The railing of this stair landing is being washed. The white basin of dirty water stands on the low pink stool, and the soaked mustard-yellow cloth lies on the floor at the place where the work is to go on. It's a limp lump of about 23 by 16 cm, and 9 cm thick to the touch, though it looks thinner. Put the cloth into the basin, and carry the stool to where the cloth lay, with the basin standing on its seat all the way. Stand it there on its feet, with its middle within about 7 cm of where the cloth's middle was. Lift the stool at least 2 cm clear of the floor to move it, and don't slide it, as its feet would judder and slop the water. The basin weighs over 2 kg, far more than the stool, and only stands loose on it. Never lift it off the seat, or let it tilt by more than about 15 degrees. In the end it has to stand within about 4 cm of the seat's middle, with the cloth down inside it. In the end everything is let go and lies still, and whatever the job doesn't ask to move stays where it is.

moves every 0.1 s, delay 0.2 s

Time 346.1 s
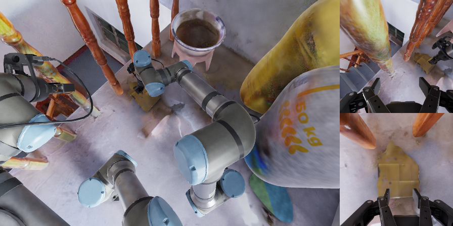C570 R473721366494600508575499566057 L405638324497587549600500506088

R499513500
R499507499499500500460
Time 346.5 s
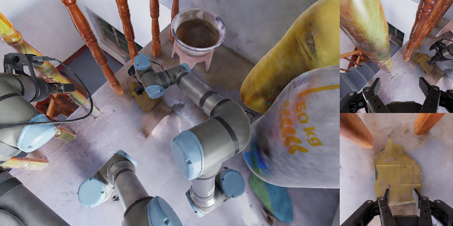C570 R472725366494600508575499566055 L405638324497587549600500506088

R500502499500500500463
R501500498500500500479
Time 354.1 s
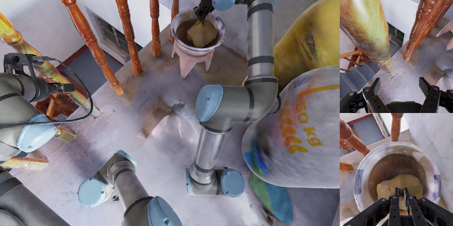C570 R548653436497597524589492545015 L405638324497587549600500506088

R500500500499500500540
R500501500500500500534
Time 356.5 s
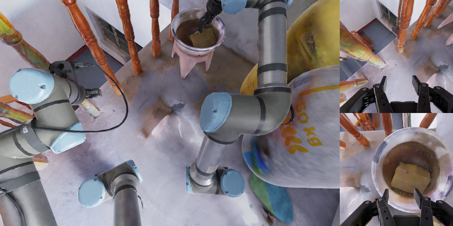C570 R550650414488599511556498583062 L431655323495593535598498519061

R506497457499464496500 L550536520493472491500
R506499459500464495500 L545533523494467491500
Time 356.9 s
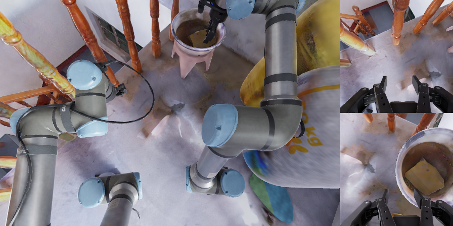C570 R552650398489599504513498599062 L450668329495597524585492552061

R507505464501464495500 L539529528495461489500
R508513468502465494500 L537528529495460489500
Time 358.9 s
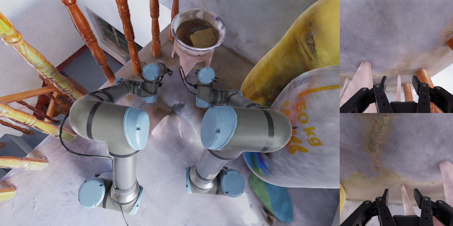C570 R570726397527579555410501543062 L504726414519574565406495533061

R507526532514498481500 L515525557517500505500
R506517525509498484500 L512517541512504507500
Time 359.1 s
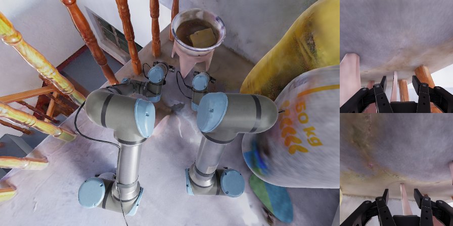C570 R571732403534570563410506543062 L507732425516566574404493527061

R505513518506498488500 L509514530509503505500
R502505509503499494500 L505506513504502503500
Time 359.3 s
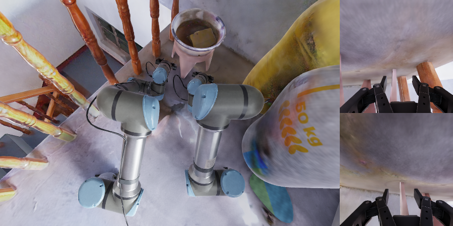C570 R573736408542561568411514542062 L509735434515559579405486528061

R501502504502499497500 L503504506
hold
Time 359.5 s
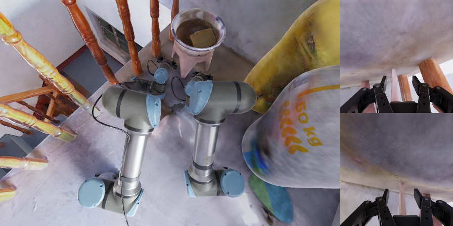C570 R573737410544557570411518542062 L510737438515556581406483529061

hold
hold
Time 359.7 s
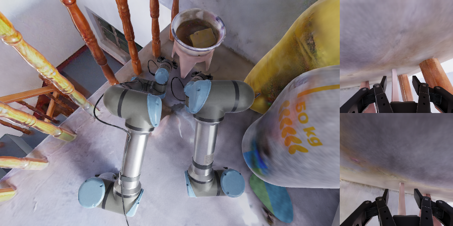C570 R573737411544556570411518542062 L510737438515556581406483529061

hold
R502501505 L503502503
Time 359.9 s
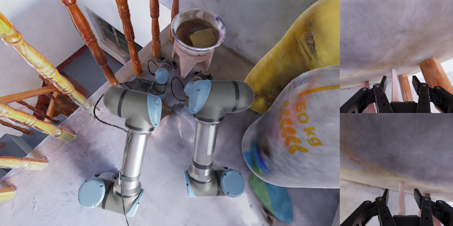C570 R573737411544556570411518542062 L510737438515556581406483529061

R504502509 L504503507
R508504516 L507505513
R509504520 L508506517
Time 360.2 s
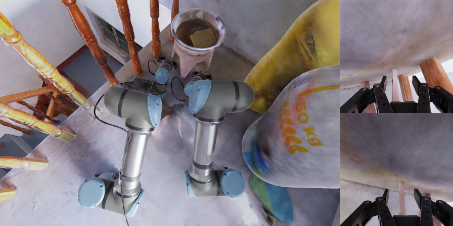C570 R574738412544556570411518541062 L511737439515556581406482529061

R510505524 L510506520
R510504525500501500500 L509505522
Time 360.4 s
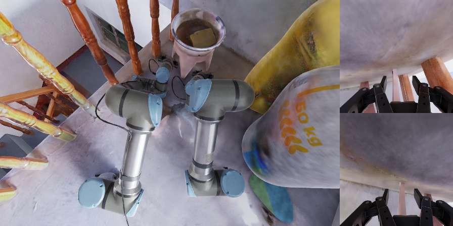C570 R576738415544556570411518542062 L513738442515556581406482529061

R510504524 L509504521
R509503523 L508503520
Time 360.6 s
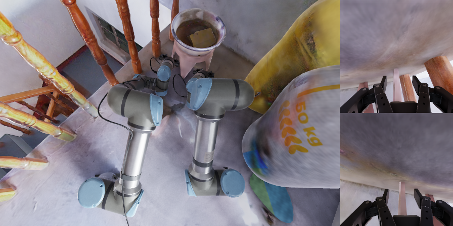C570 R577739420544556570411518542062 L515739446515556581406482529061

R507502518 L506503515
R505502514 L504503512
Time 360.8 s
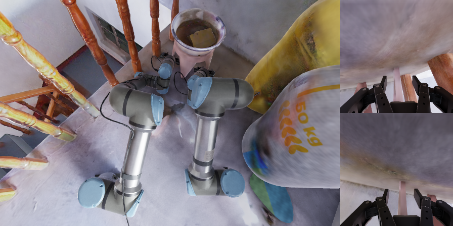C570 R579740424544556570411518542062 L516739449515556581406482529061

R502501507500500500460 L502502505500500500460
R501500503500500500460 L501501502500500500460
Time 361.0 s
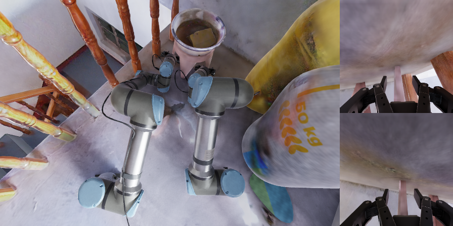C570 R580740426544556570411518542062 L517740452515556581406482529061

R500500500500500500460 L500500499500500500460
R500499500500500500460 L500500500500500500460
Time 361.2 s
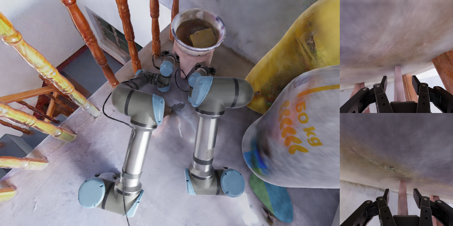C570 R581740427544556570411518542042 L517740452515556581406482529045

R500499500500500500475 L500500500500500500470
R501499500500500500480 L498500501500500500480
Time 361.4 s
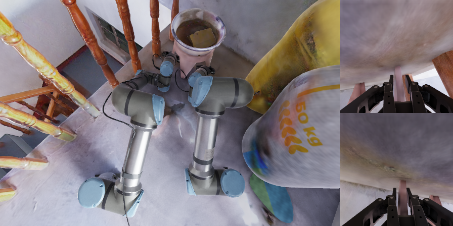C570 R580741427544557570411518542020 L518740452515556581406483530021

R501499500500500500480 L498500501500500500480
R501499500500500500480 L498500501500500500480
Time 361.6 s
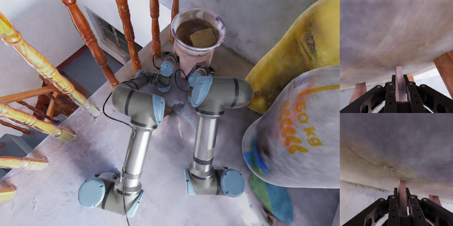C570 R580741427544557570411518542020 L518740452515556581406483530021

L498500501
L498500501
L498500501
L498500501
L498500501
L498500501
L498500501
L498500501
L498500501
L498500501
L498500501
L498500501
L498500501
L498500501
L498500501
L498500501
L498500501
R501496500 L499497500
R500493501 L500494500
R500485501 L500486500
R500478501 L500478501
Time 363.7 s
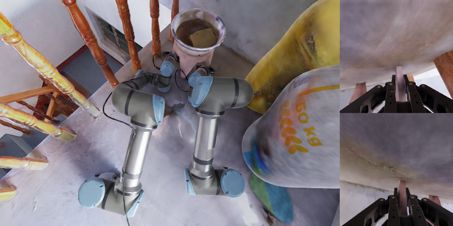C570 R580741427544557569411518542020 L518740452515557581406483530021

R500471501 L500471501
R500470501 L500469501
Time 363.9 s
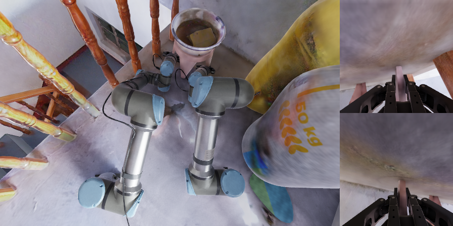C570 R580738427544558569411518542020 L518738452515557580406483530021

R500475501 L499474501
R500480502 L499479501
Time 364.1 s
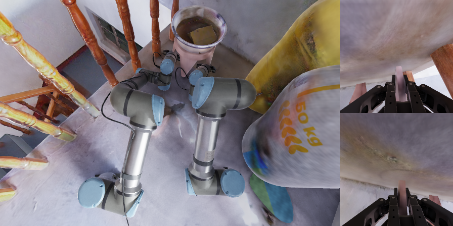C570 R580734427544557569411518542020 L518734452515557580406483530021

R500488502 L499487501
R500491502 L500490501
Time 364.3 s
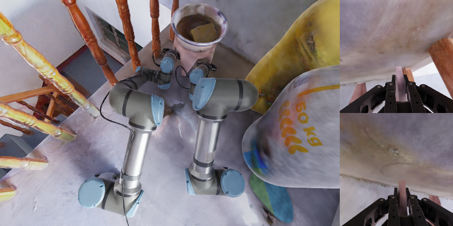C570 R580731427544557569411518542020 L518731452515557581406483530021

R500494501 L500492501
R500494501 L500492501
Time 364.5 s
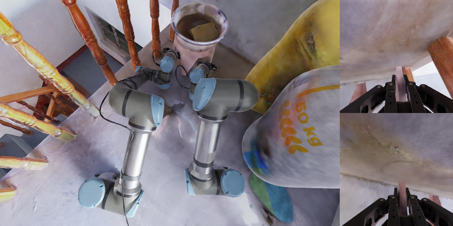C570 R580731427544557569411518542020 L518731452515557581406483530021

R500494501 L500492502
R499496501 L499493502
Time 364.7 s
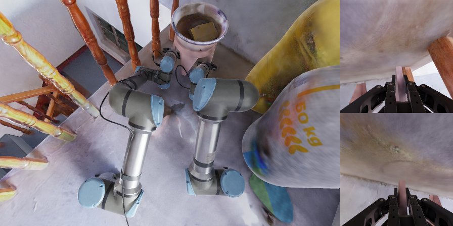C570 R580730427544557569411518542020 L518731452515557581406483530021

R499497501 L499493501
R499497501 L499493501
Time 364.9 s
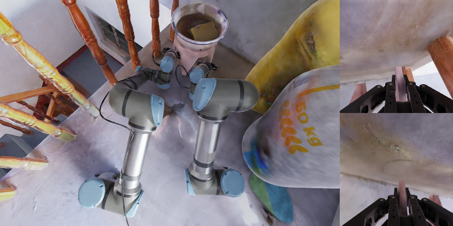C570 R581730427544557569411518542020 L518730452515557581406483530021

R499497501 L499493501
R499497501 L500493502
R500498501 L500494501
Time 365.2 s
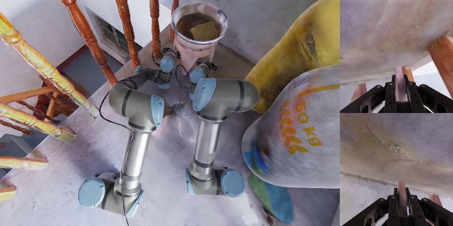C570 R581729427544557569411518542020 L518730452515557581406483530021

L500496501
L500498500
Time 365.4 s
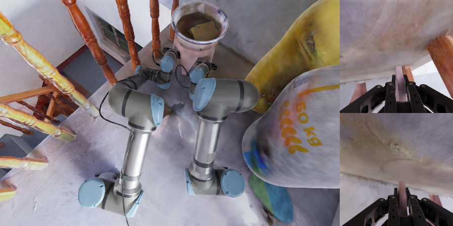C570 R580729427544557570411518542020 L518729452515557581406483530021

hold
hold
